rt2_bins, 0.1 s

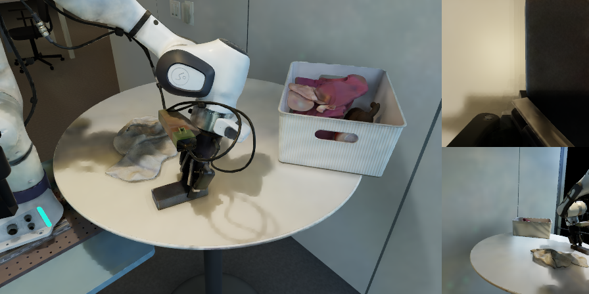R 283 -344 18, -33 9 -94, 28 96 0, 47. Camera -57 -857 544, 54 63 -55, 76 -66 0

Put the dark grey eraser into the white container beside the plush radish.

0 129 128 130 129 129 131 234
